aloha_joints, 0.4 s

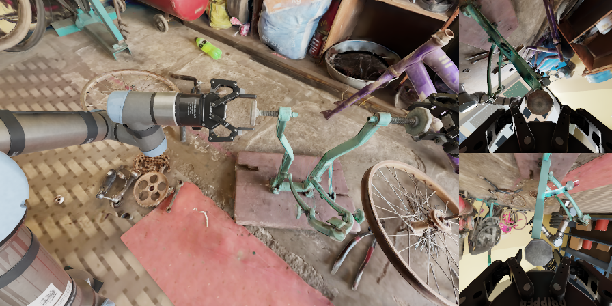R joints -86 -128 -51 -183 169 -10, 591 -275 408, -26 96 1, -96 -26 -13, 76. L joints -89 -108 -114 41 14 -139, 499 70 405, 27 -96 -1, 74 20 64, 69. Camera 152 4 751, 54 19 -82, 33 -94 -1
[-1.546, -1.886, -1.998, 0.714, 0.242, -2.423, 0.79, -1.496, -2.240, -0.889, -3.191, 2.951, -0.175, 0.87]

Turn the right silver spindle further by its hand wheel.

[-1.544, -1.867, -2.007, 0.634, 0.237, -3.435, 0.79, -1.496, -2.239, -0.896, -3.182, 2.953, -0.218, 0.39]
